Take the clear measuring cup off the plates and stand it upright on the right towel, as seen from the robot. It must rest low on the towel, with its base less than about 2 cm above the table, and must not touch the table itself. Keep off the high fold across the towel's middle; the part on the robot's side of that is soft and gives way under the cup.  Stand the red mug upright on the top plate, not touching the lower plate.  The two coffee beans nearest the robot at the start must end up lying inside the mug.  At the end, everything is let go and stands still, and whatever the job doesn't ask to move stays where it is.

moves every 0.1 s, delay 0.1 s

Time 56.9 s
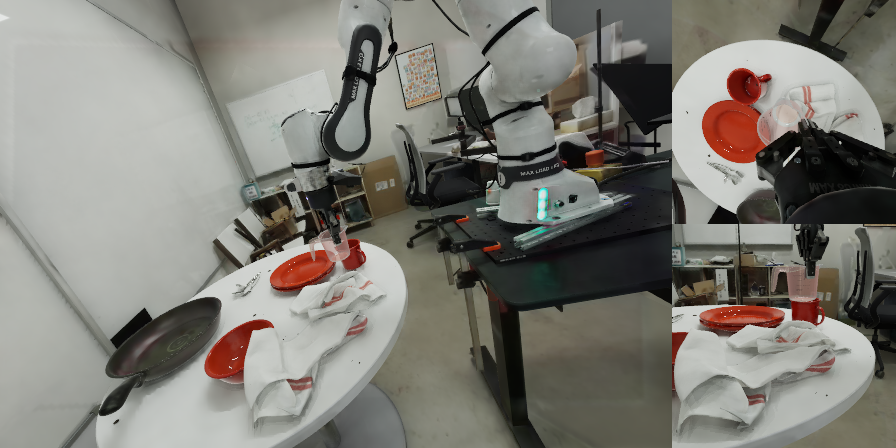C518 R486572414499600509534509407004e574429415

R524495467500481503496
R522495469500481503496
R520496471499482504496
R514495478499486504496
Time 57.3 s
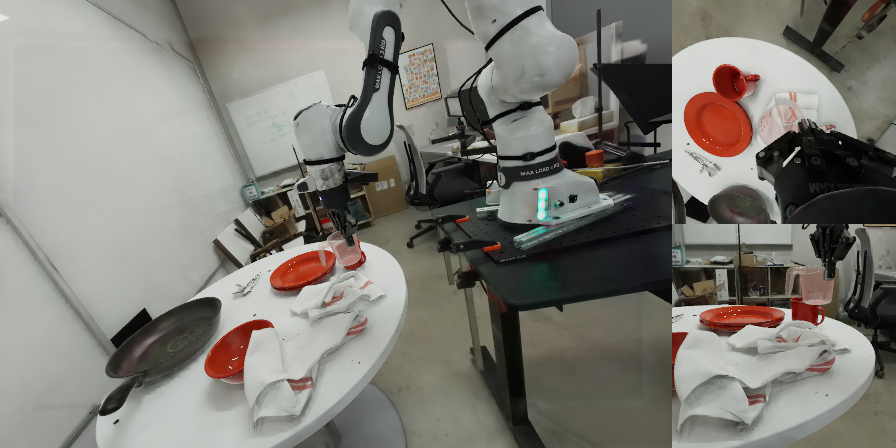C518 R495572404498599510550509414004e579427412

R508500484499489504496
R503504489499492504496
R500508491498493503496
R498509491498495503496
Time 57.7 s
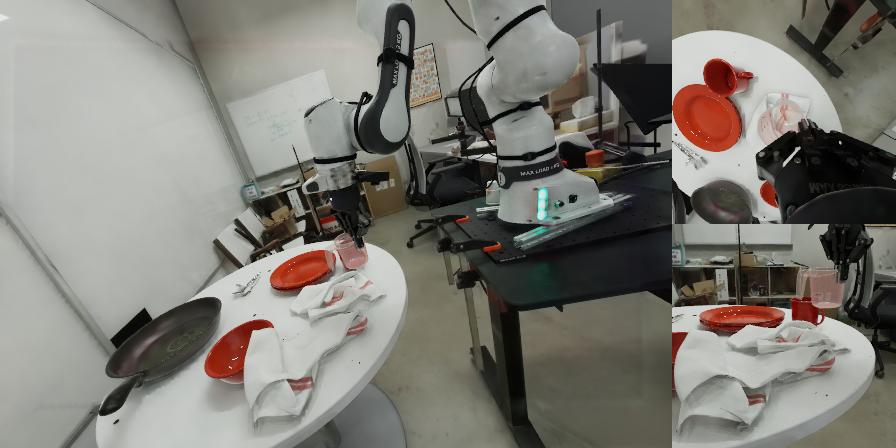C518 R499573401497599510556510418004e581426411

R496509491498495503496
R495509490498495503496
R494509490498496503496
R494510490498497503496
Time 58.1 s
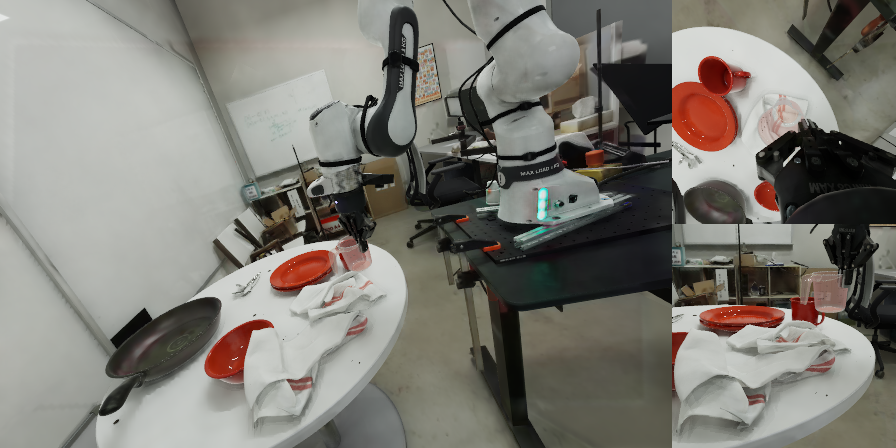C518 R501575400497599510559510420004e580426411

R494509491498498503496
R493506492498498503496
R492504494498499503496
R491502495498499503496
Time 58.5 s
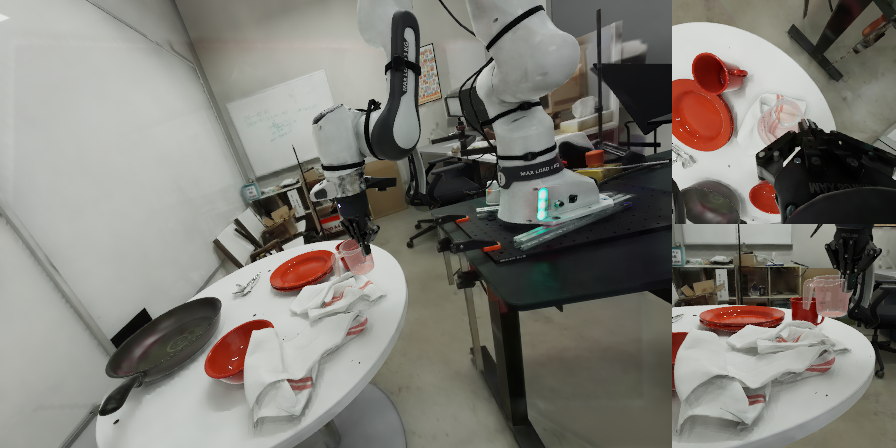C518 R501577399497599510560510421004e578427411

R490501495498500503496
R490501495498500504496
R490501495498500504496
R492501496498499503496
R495501497
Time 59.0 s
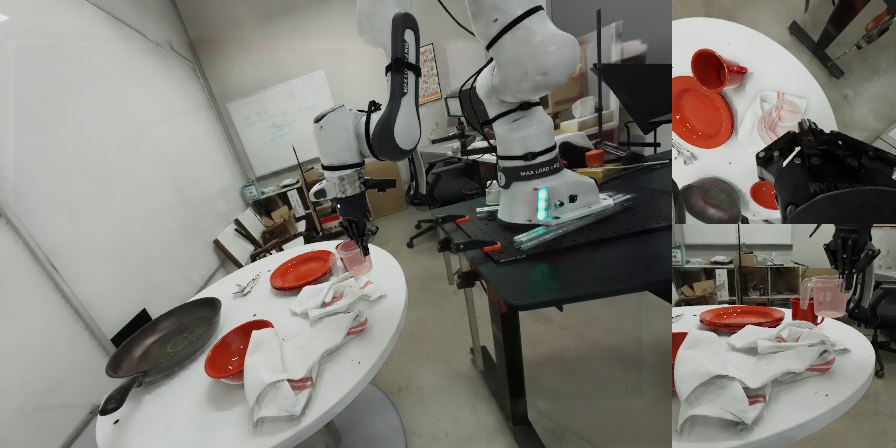C518 R500577398494599509560511421004e578427411

R497501499
hold
hold
hold
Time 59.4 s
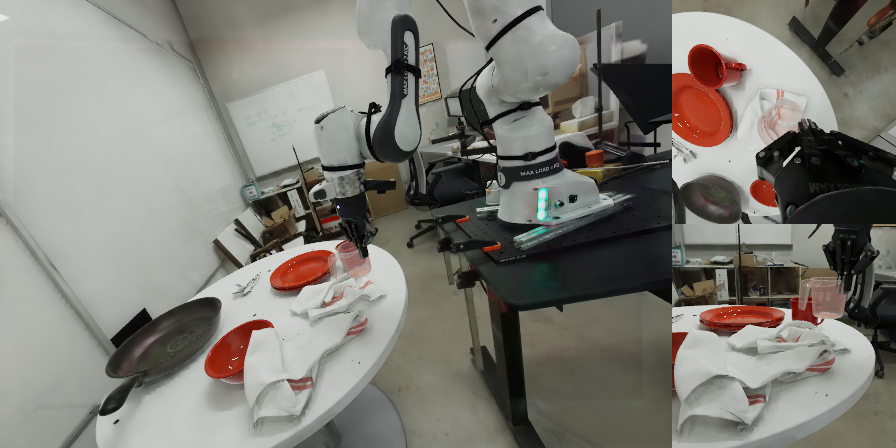C518 R499578398493599508560511421004e577428411

hold
R499512501
R499523501
R499525500
R499528499
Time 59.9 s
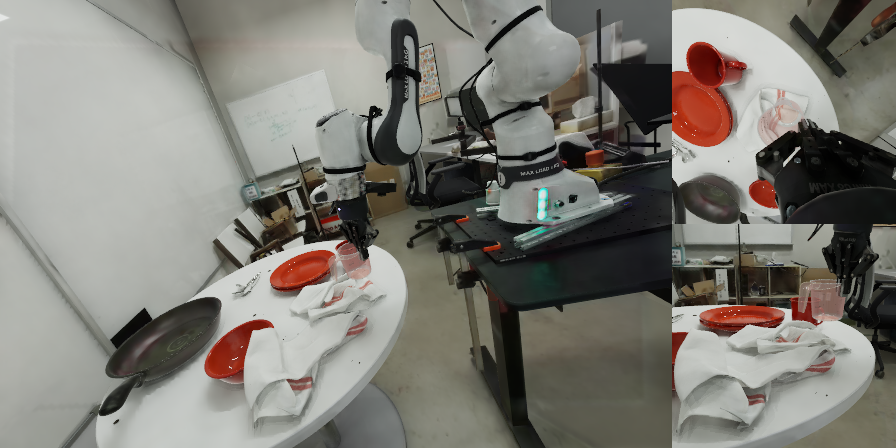C518 R500582398493599508562511422004e573429411

R497525497
R496522497
R496519497
R496514498
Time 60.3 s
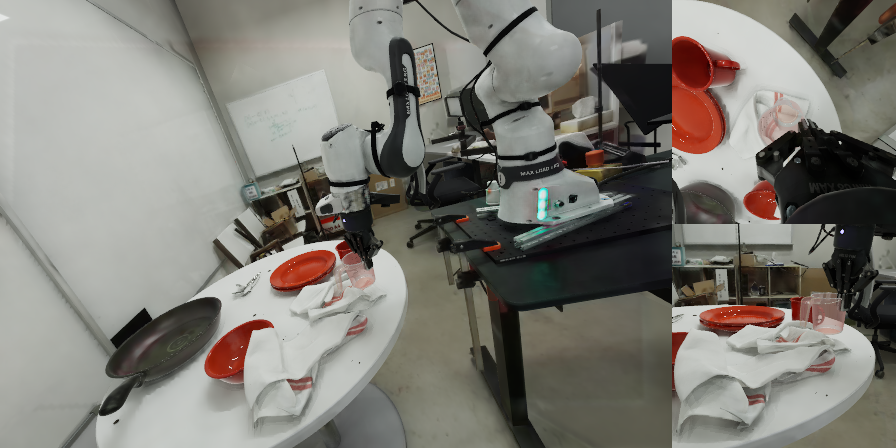C518 R500588398493599508562510422004e568432412

R496512498
R496510498
R496510498
R496510498
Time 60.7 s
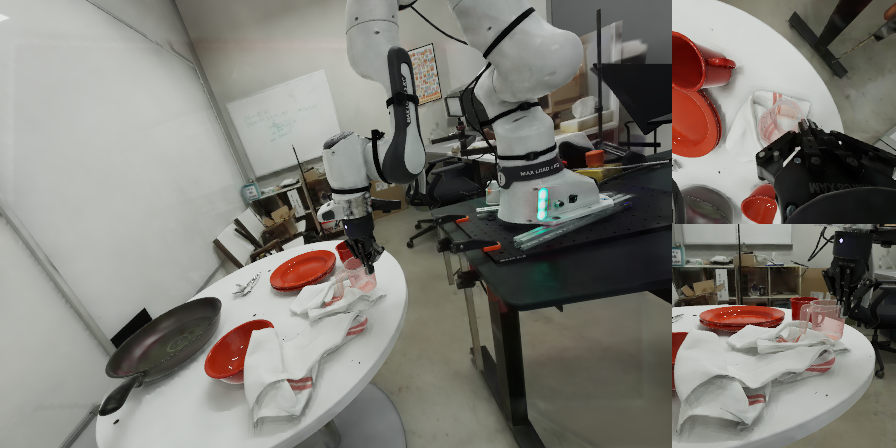C518 R500591398493599508562510422004e565434411

R496511499
R497509499
R497506499
R497503498
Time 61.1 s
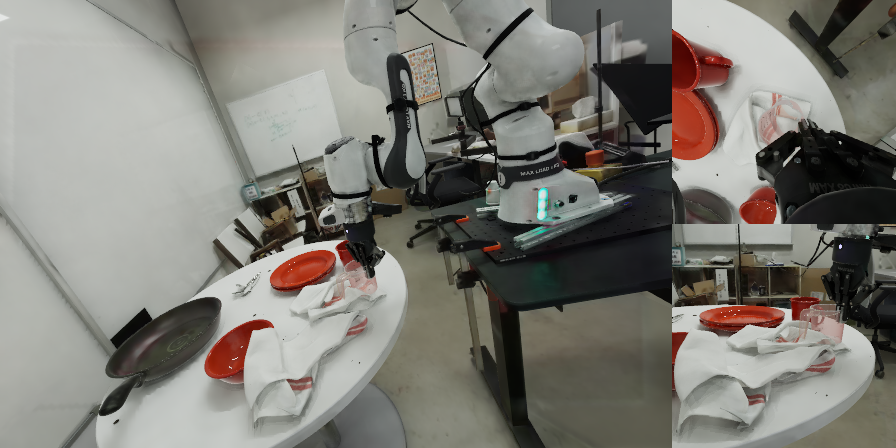C518 R500594398494599508562510422004e563436411

R497501498
R497501498
R498501499
R498501499
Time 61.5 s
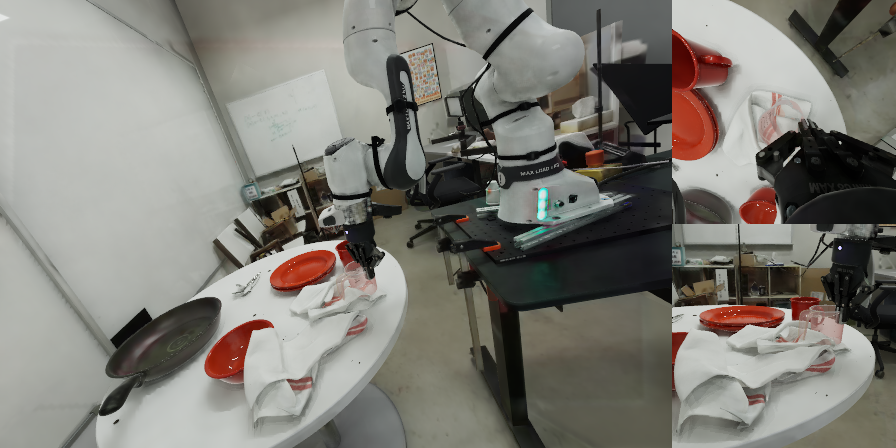C518 R499594398493599508561510422004e563436411

R499501500500501499528
R499501500500501499528
R500501500500501499526
R501500500500501499517
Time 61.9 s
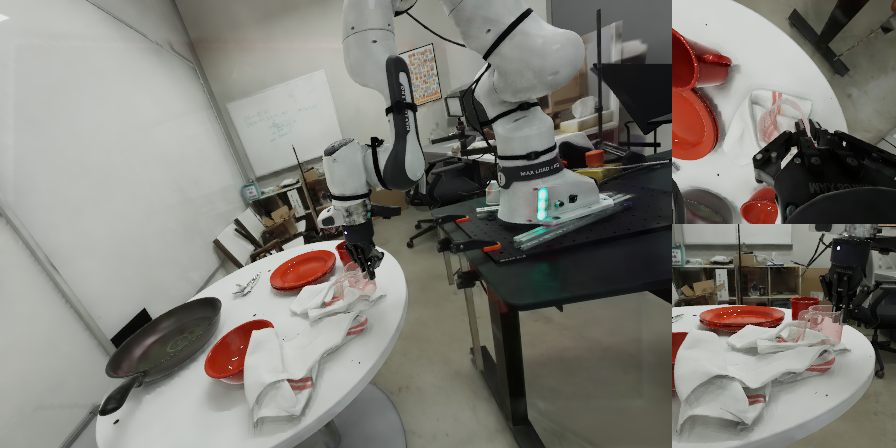C518 R498594398493599508561510421024e562436411

R502500500500500499508
R502499500
R502499500
hold
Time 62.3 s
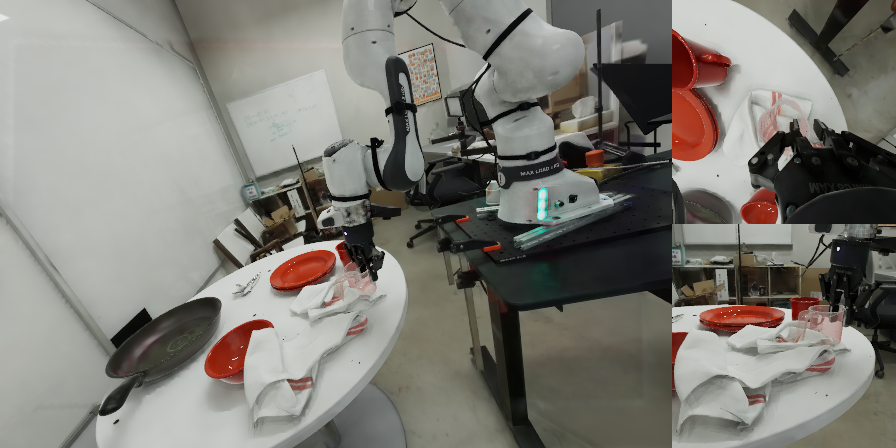C518 R499595398494599508561510421032e562436411

hold
hold
hold
hold
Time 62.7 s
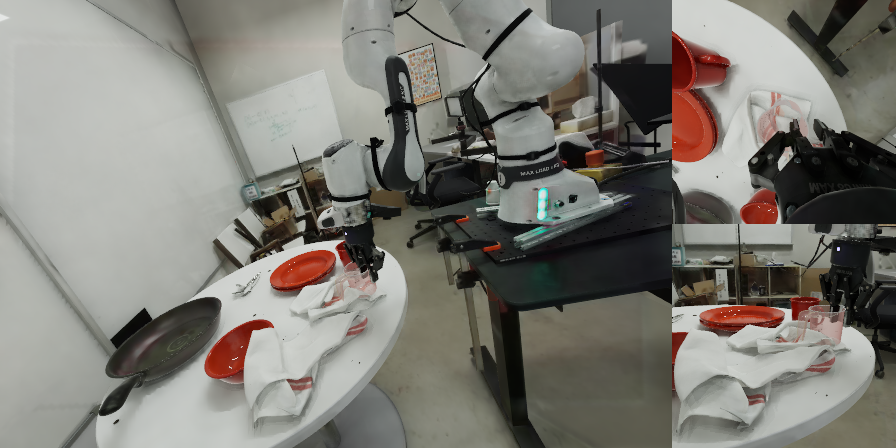C518 R499595398494600508560510421032e562436411

hold
hold
hold
hold
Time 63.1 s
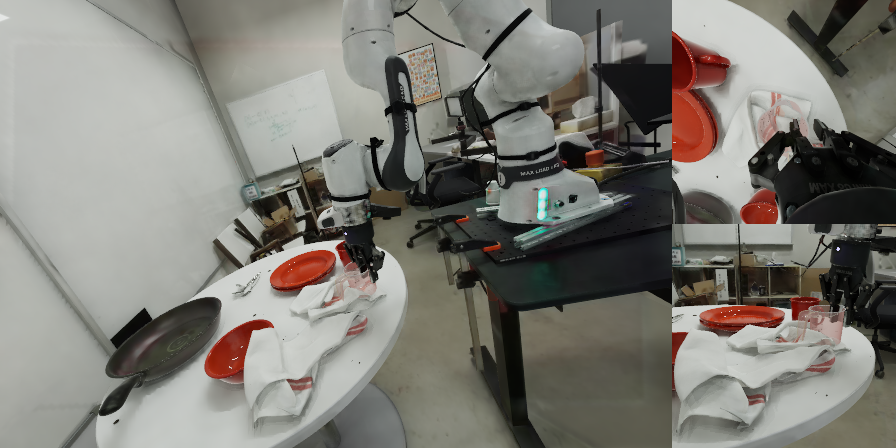C518 R499595398494600508560510421032e562436411

R501481499
R502464498
R502448503500501500500
R504438509499501500500
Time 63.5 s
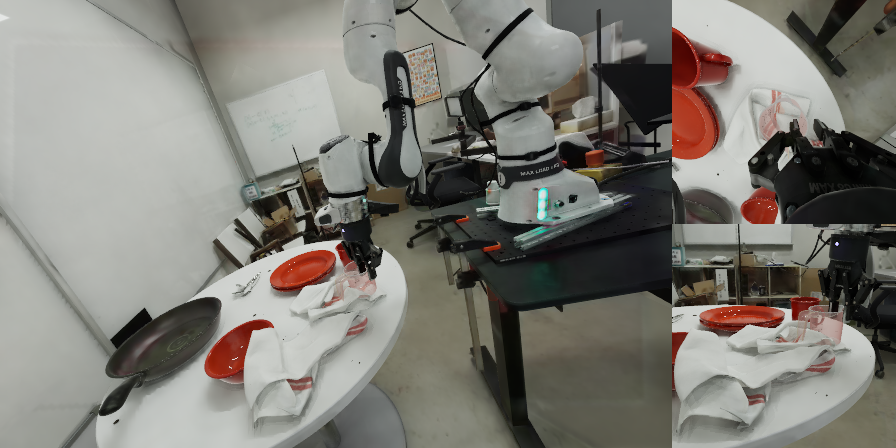C518 R497586397495600507560508420032e569432412

R504451525
R502467538499501499500
R502484540
R498497542498501499500
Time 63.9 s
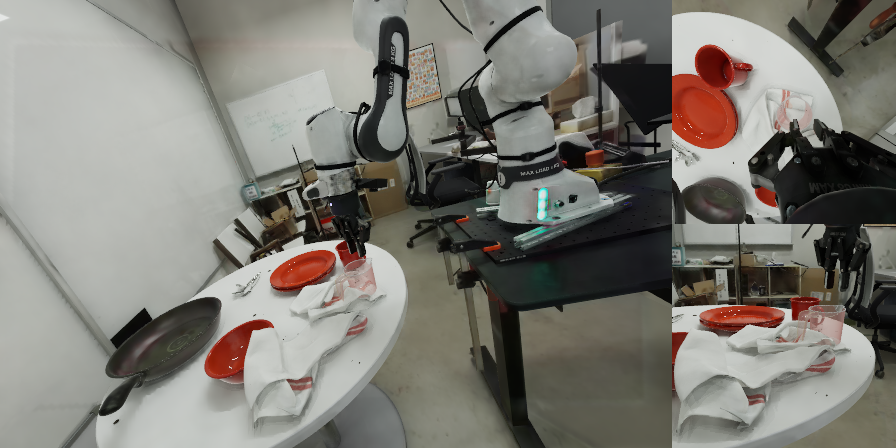C518 R496575405496600506559508420032e577427413

R495504541498501499500
R493506538
R489507540498501499500
R485508541497501499500
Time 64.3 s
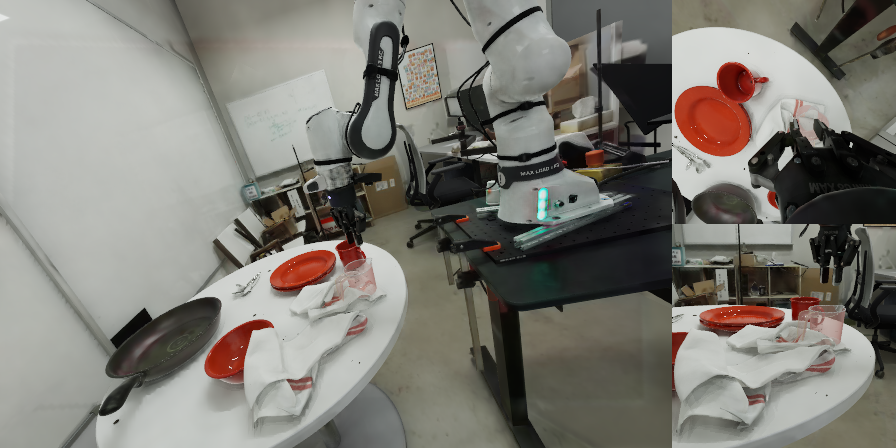C518 R495575418497600505559506419032e578427417

R484509538497501499500
R483510541
R483511543498501498500
R484511539
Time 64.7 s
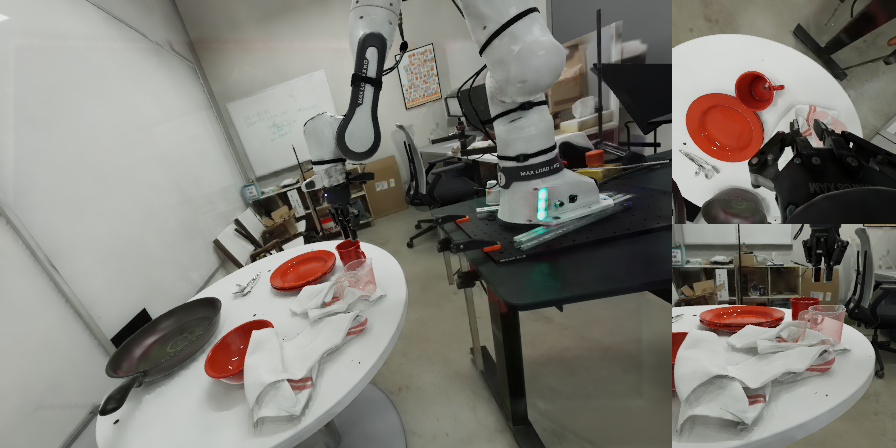C518 R492576430498600502558503419032e575429421

R483511541498501498500
R482511543
R483511540498501499500
R483511543498502499500
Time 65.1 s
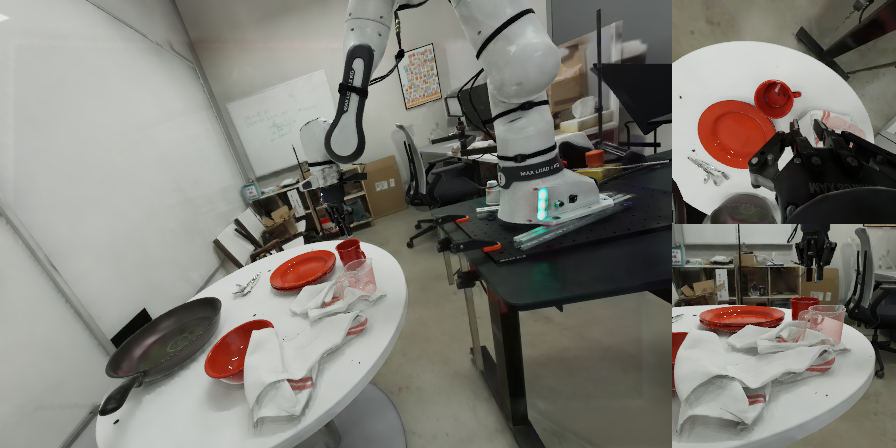C518 R488577442499600501558501418032e572432426

R483512542498502498500
R484512540
R486511529
R488511525
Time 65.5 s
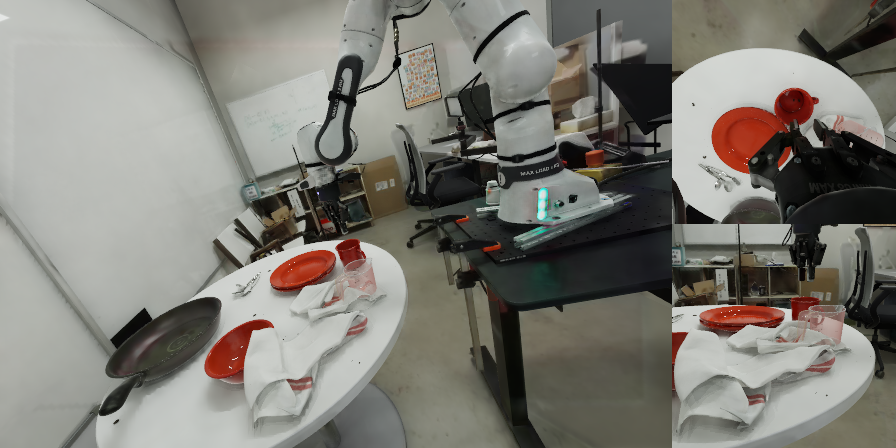C518 R485577453501600499557499418032e569434430

R489511521499501499500
R490510521
R491509520
R493509518
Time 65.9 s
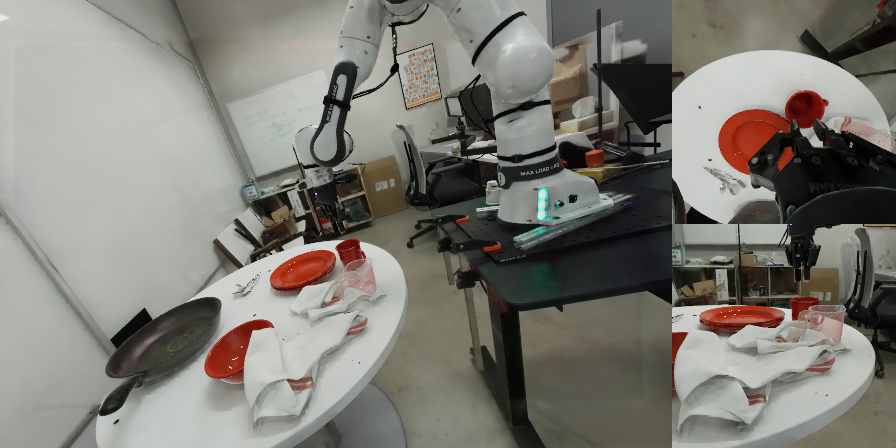C518 R483578459501600498556498417032e567437433

R494509516499501499500
R494509514
R494509514
R494509514
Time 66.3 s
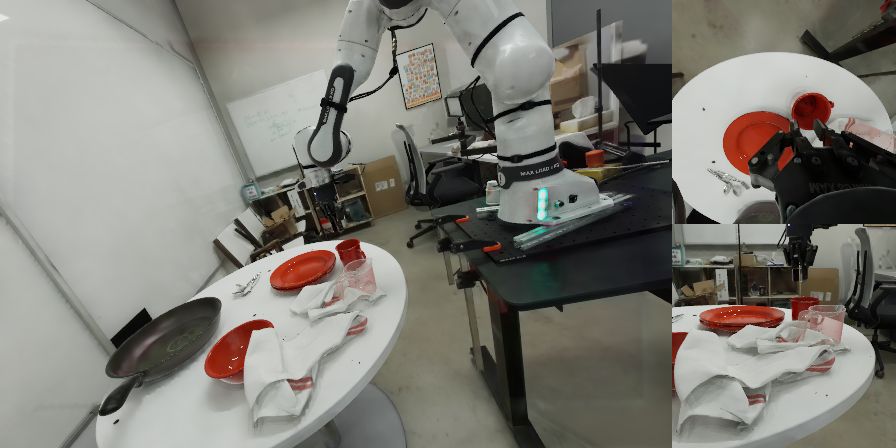C518 R482578461502600497556497417032e566438435

R495509512
R496509510
R497509507
R497508506
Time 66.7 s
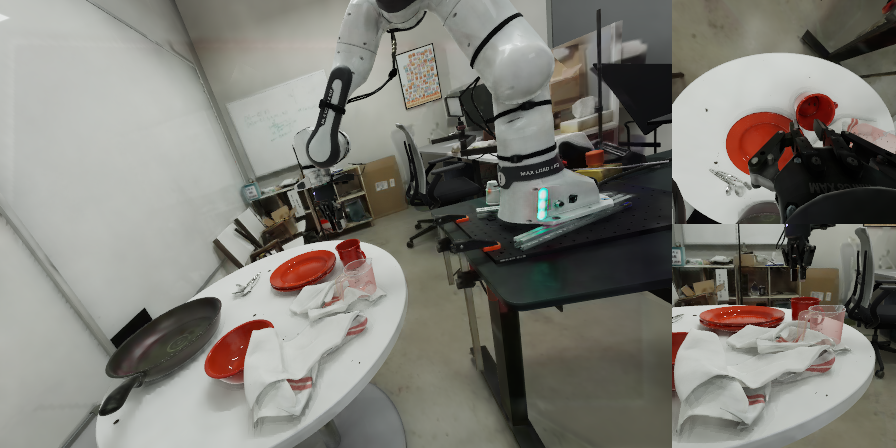C518 R481579463502600497556496417032e566439436

R498508505
R498508505
R498507504
R498505503
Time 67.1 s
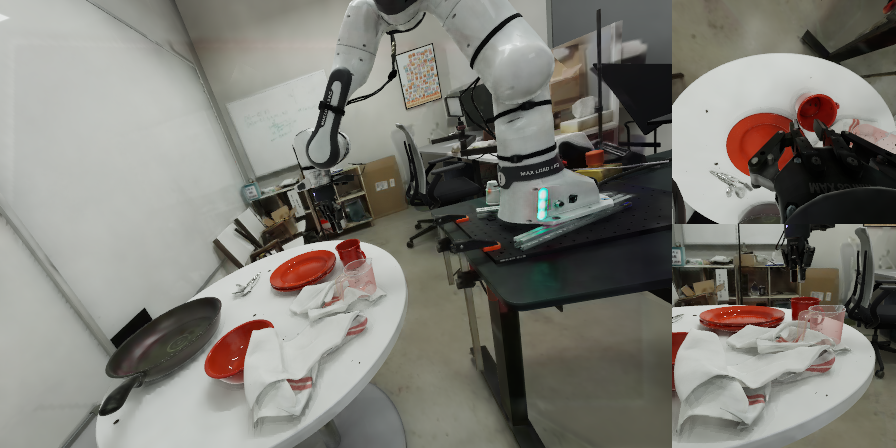C518 R481580464502600497555496417032e565439436

R498503501
hold
hold
hold
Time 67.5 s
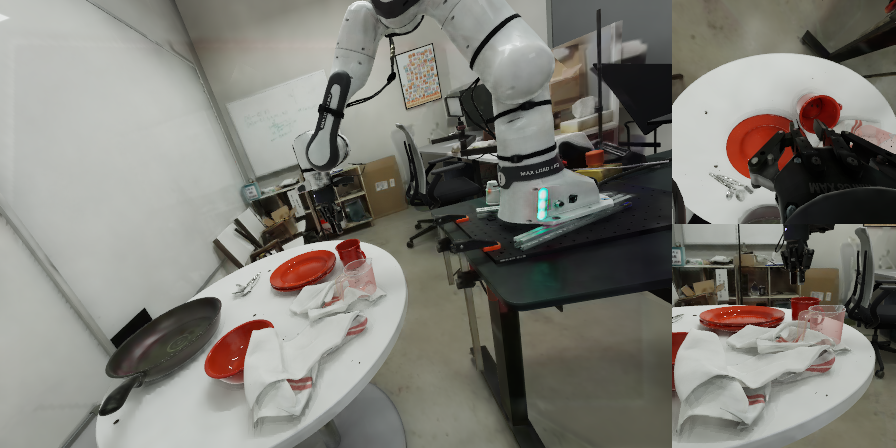C518 R481581464502600497556496417032e564440437

hold
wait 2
R501511501
R501521501
R501522500
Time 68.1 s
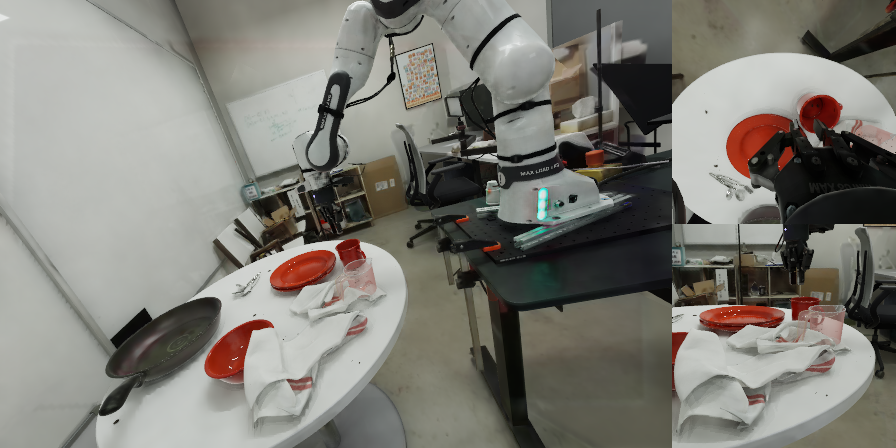C518 R481582465502600497556496417032e563441437

R501526499
R500525499
R499523500
R499517500
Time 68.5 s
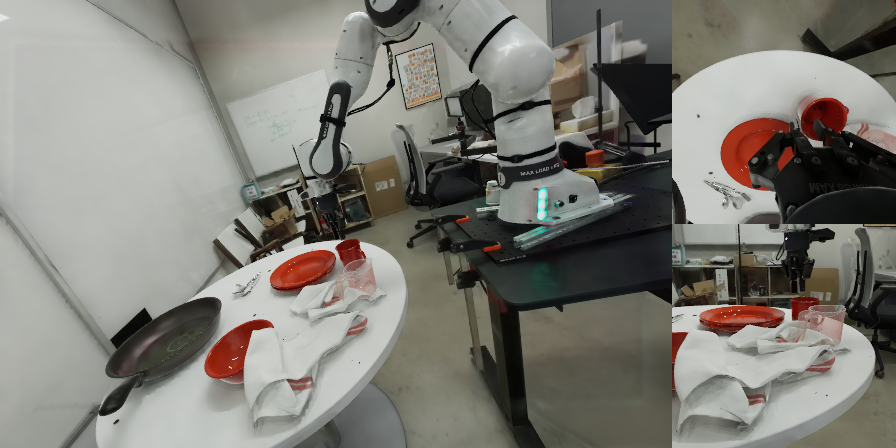C518 R481589464502600496555496417032e560444438

R498514501
R498512501
R498512502
R498512502
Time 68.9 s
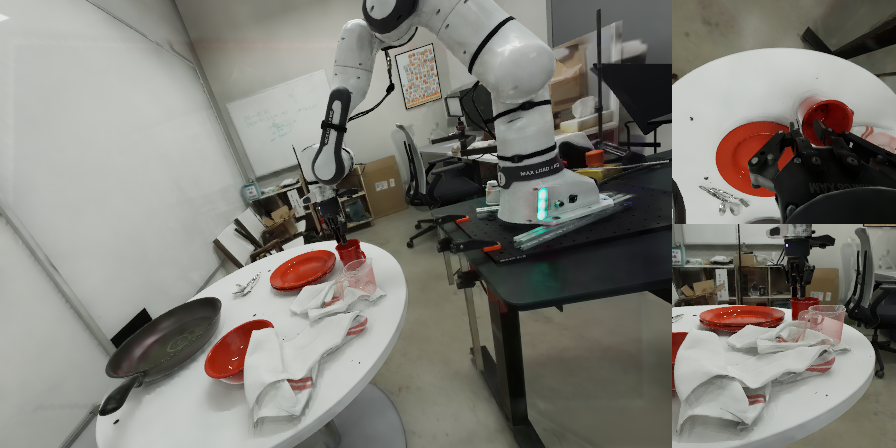C518 R481593464502600496555496417032e558446439

R498513501
R498513501
R498511501
R498508501
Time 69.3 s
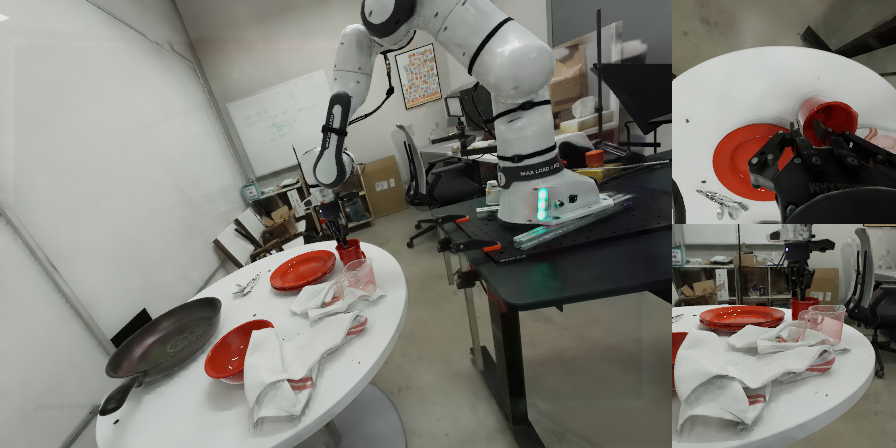C518 R482596464502600496555496417032e557447440

R498505502
R498503502
R498502502
R499502501
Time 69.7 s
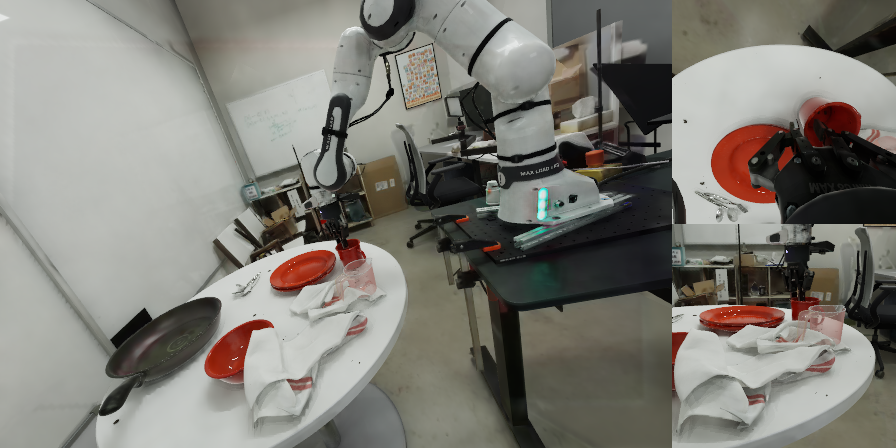C518 R481596464502600496556496417032e557448440

R499502501
hold
hold
hold
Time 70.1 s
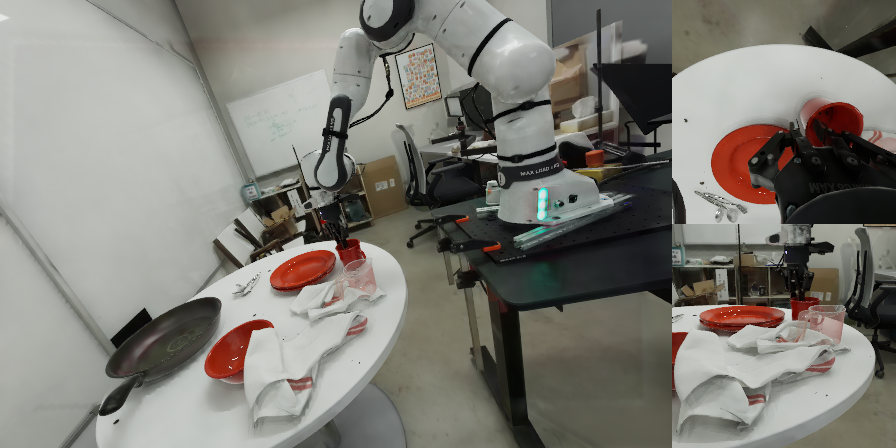C518 R481597464502600497556496417032e556448440

hold
hold
R500499500500500500468
R500499499500500500468
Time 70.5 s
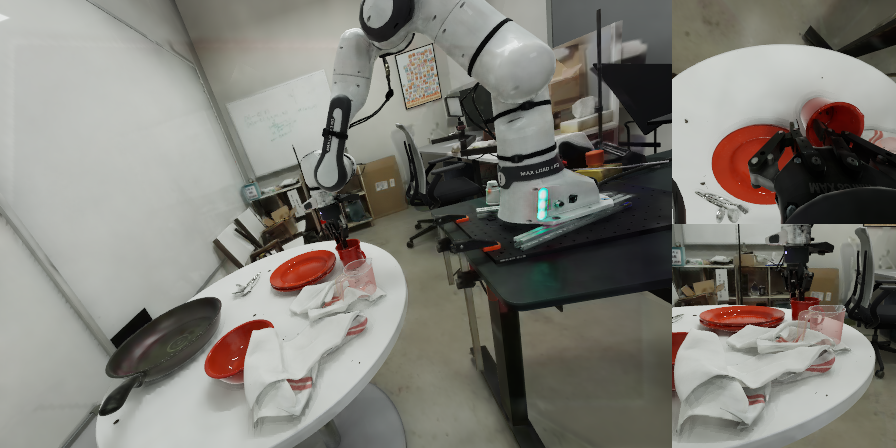C518 R481597465502600497556497417029e556448440

R501500499500500500471
R501500499500500500481
R501500499500500500490
hold
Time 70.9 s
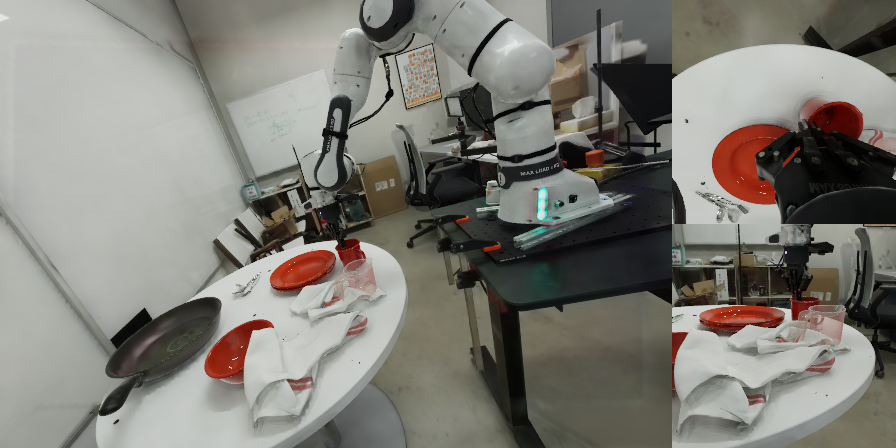C518 R481597465502600497555497417004e557448440

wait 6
R500482500
R499464500
R486453502
R474446502
R463457503
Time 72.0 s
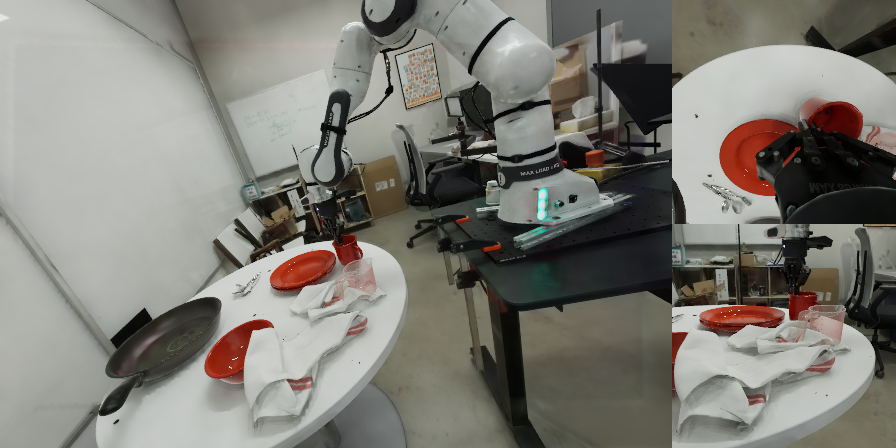C518 R477589466501600499556498417004e558446439

R455472503
R457487503
R455498504497500498496
R452503506497501498496
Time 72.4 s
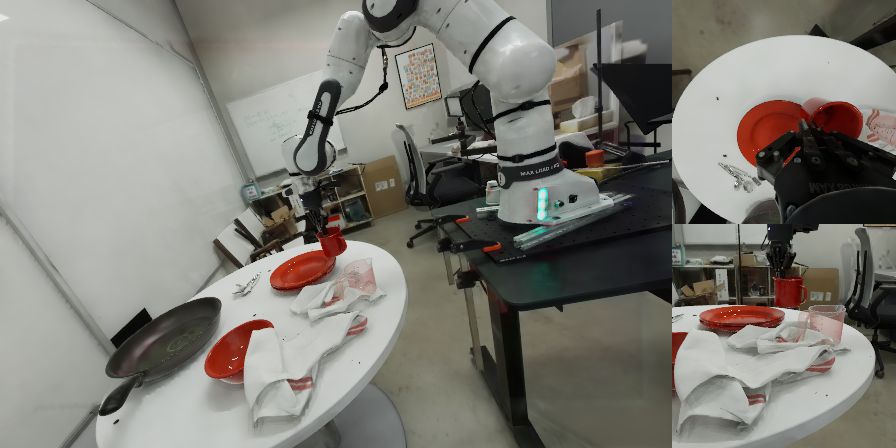C518 R466581466501600499556499417004e556447437

R453504507497501499496
R450503507497501499496
R450502507497501499496
R452501506497501498496
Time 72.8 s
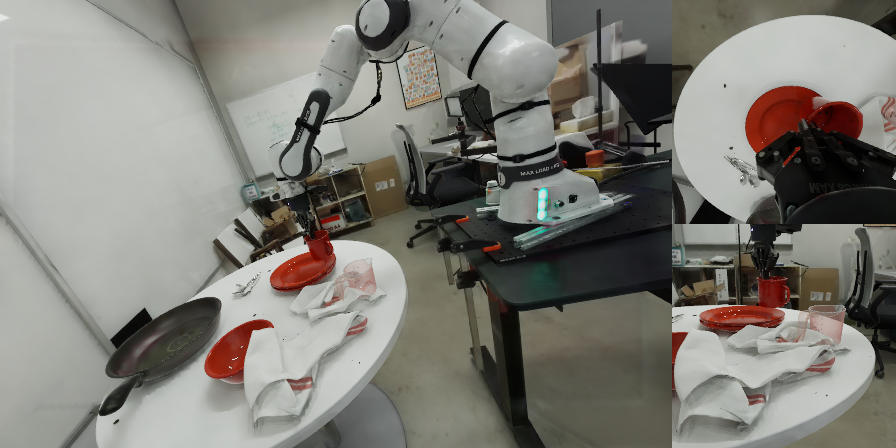C518 R453582468501600499556499417004e550455439

R464501504
R469501504
R473501504
R475500504
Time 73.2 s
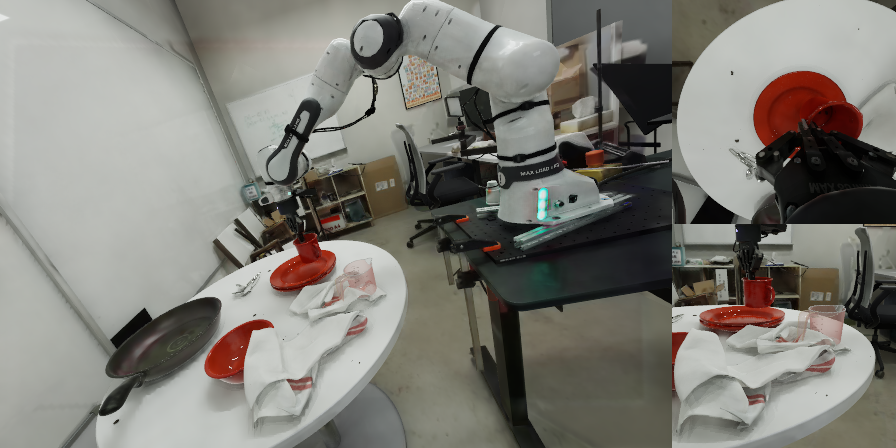C518 R443582469501600499556498417004e545463439

R478499503
R481499502
R484499502
R485499502
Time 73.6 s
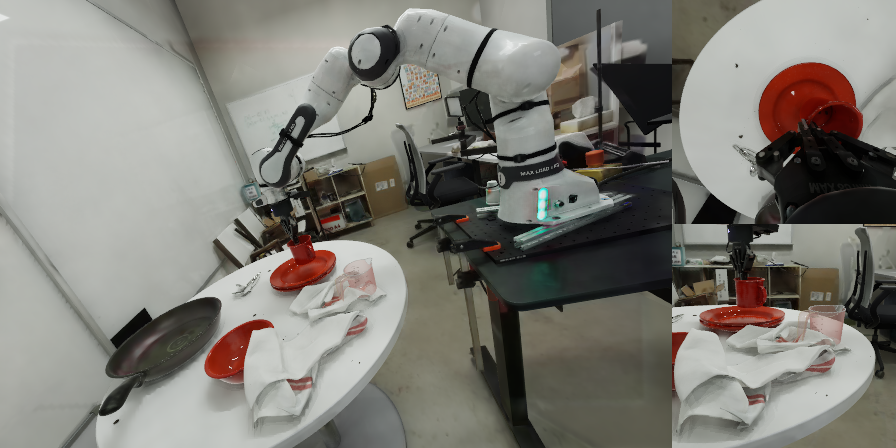C518 R438582470501600498556498417004e542468440

R487499502
R487498502
R490498501
R493498501
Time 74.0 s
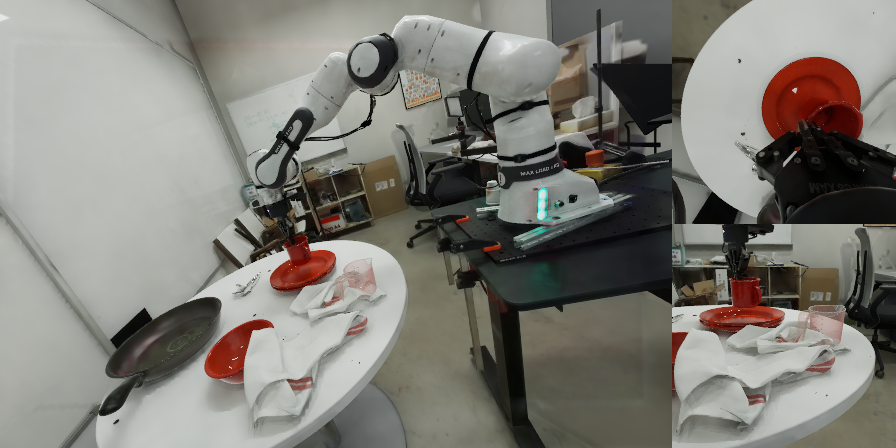C518 R435582471501600498556498417004e541471440

R496498500
R498498500
R499498500
R499498499
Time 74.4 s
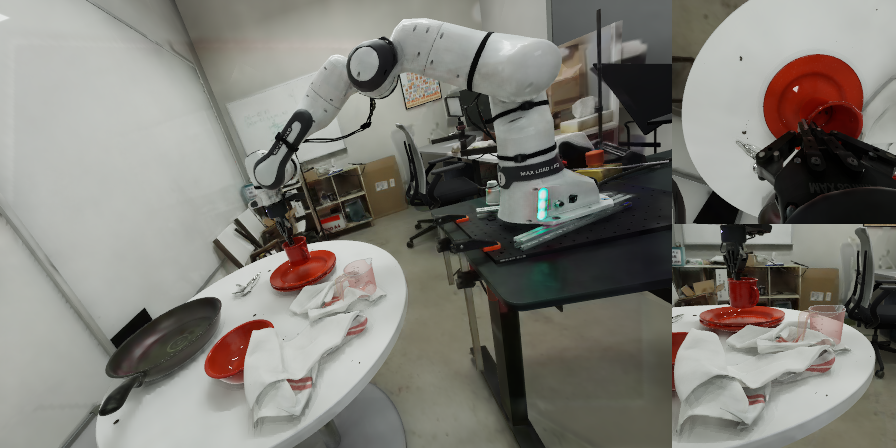C518 R434582471502600498556498417004e540473440

R499498499
R499499499
hold
hold
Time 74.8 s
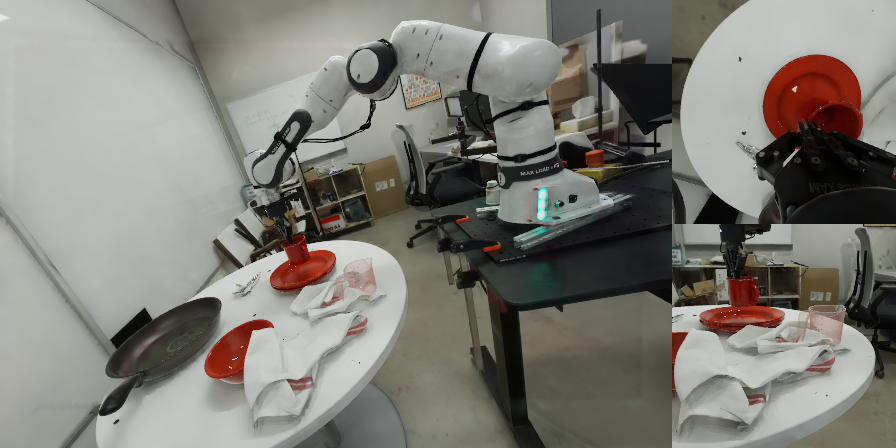C518 R434582471503600497555496416004e540474440

hold
hold
hold
hold
R500509500
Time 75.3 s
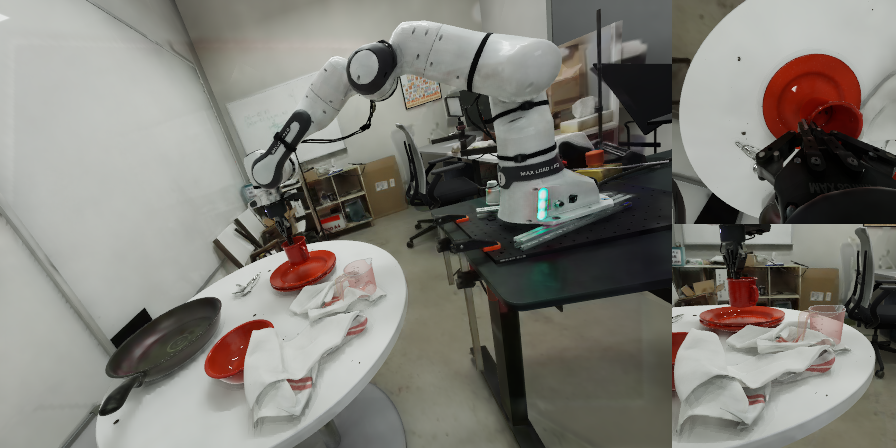C518 R434582471503600496555496417004e540474440

R500516500
R500521500
R498522500
R496519501
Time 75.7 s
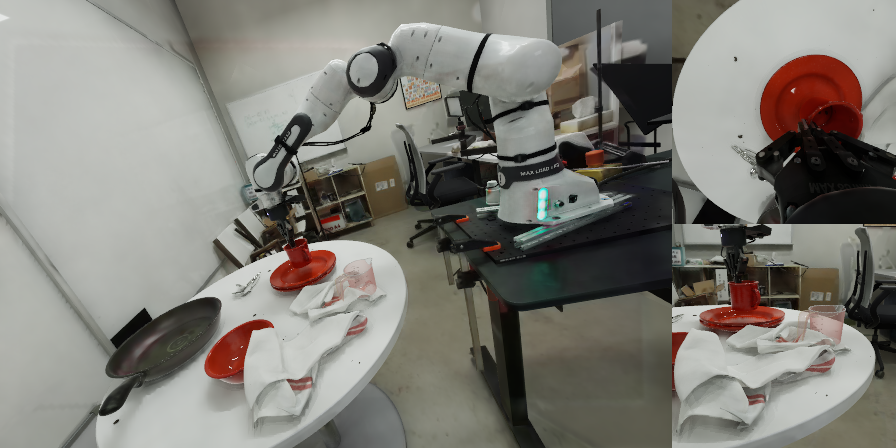C518 R436587470505600496555494417004e539476440

R495515502
R494512502501499503496
R494510502501500503496
R495510502
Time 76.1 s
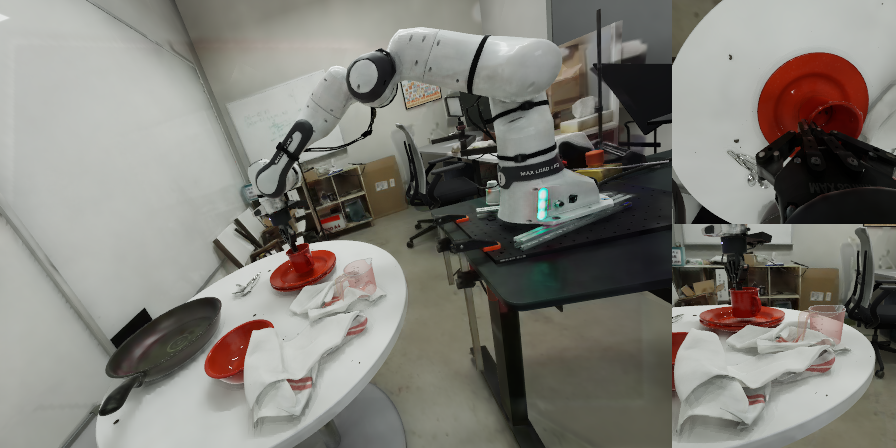C518 R435591470504600496555494417004e538479440

R495510502
R495508502
R495506502
R495503502
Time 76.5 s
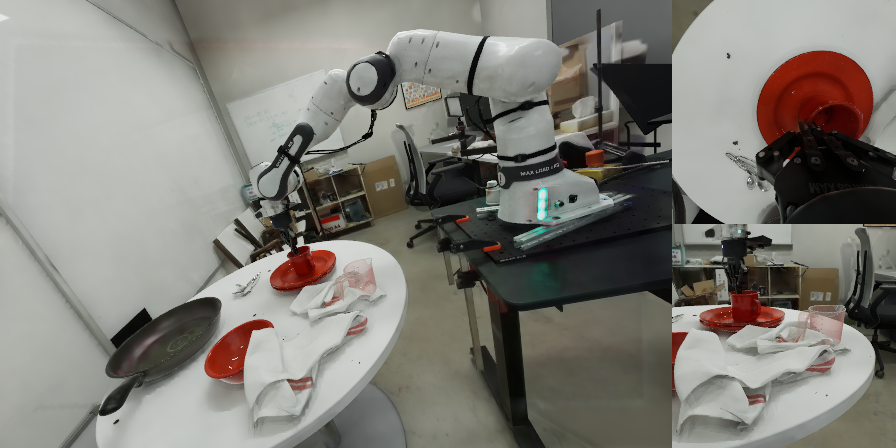C518 R435593470504600496555494417004e538480440

R495502502
R496501501
R498502500
hold
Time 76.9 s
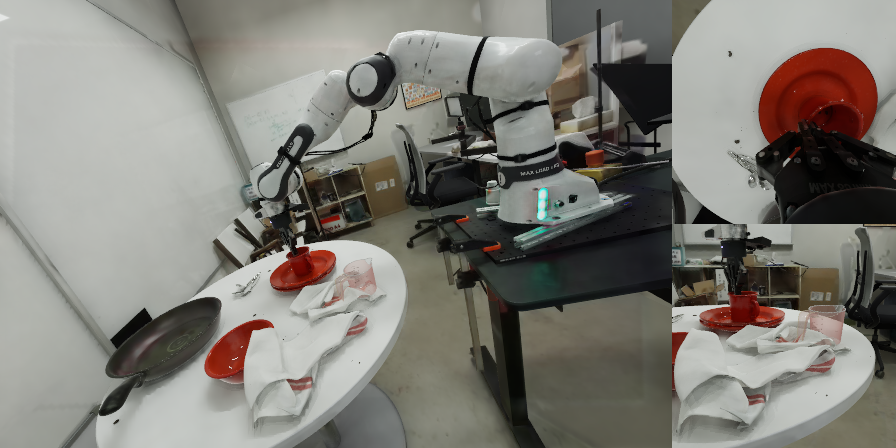C518 R434593471502600496555496417004e538480440

R500502500500500500528
R501502500500500500528
R501502500500500500526
R501501500500500500517
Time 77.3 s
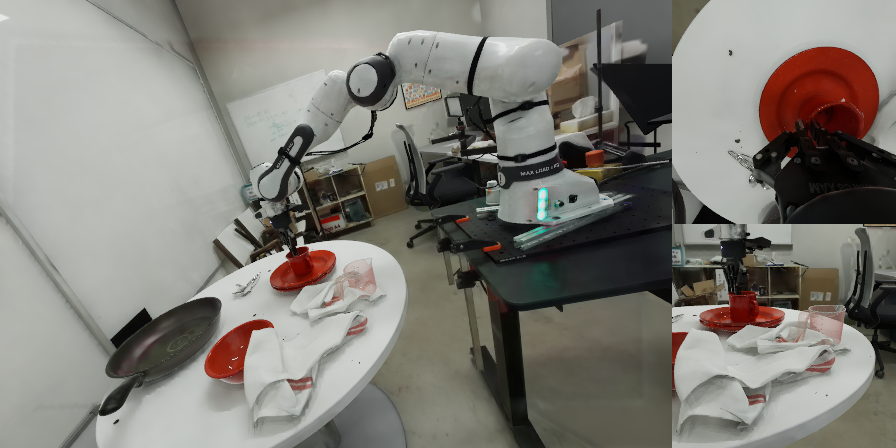C518 R434594471502600497555496417028e538480440

R501500500500500500508
hold
hold
R501498500
hold
R501499500
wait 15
R502484500
R502469500
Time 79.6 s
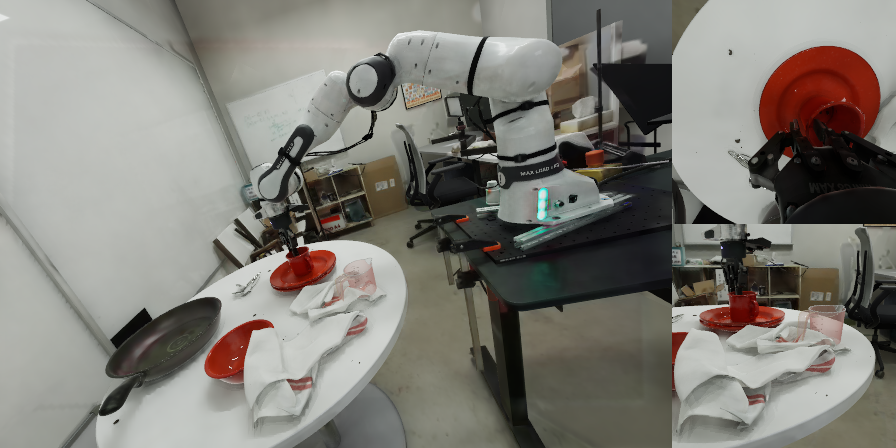C518 R434593471501600497555496417032e538479440

R502453499500500499506
R505444498500500498506
R506440496499500498514
R507441495499500498510
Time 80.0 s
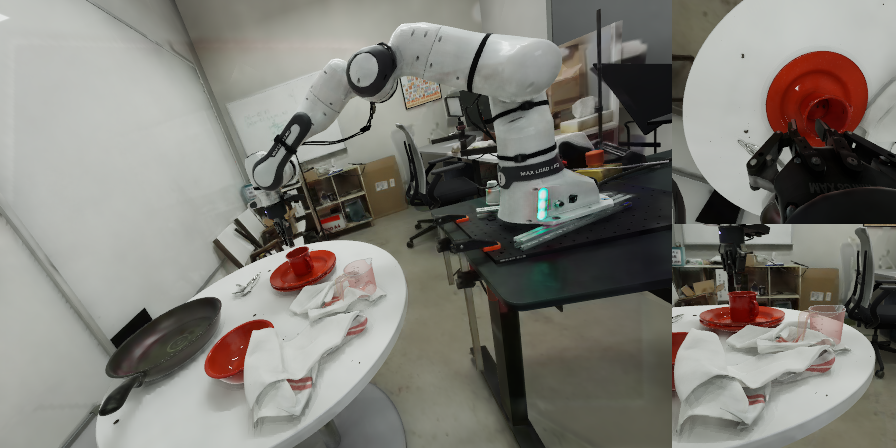C518 R432576472500600498556498417044e541472439

R507461494499500498508
R507480494
R506496494
R505504494
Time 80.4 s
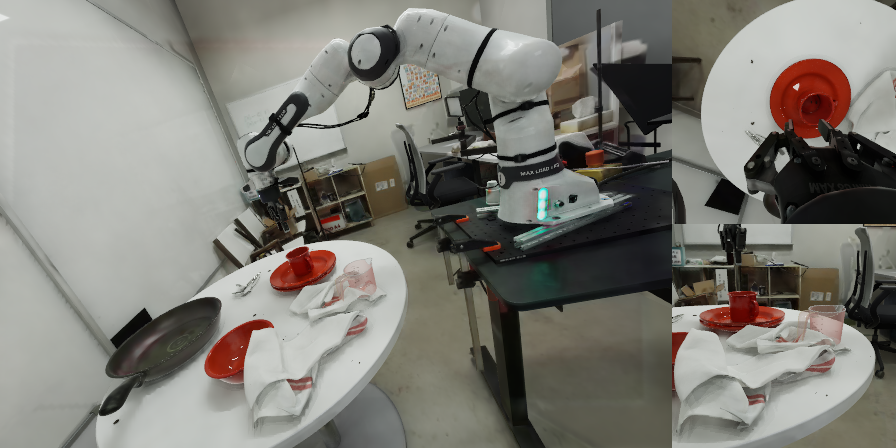C518 R433567472501600499556498417048e542467439

R503504495
R501502496
R499499497
R498499498
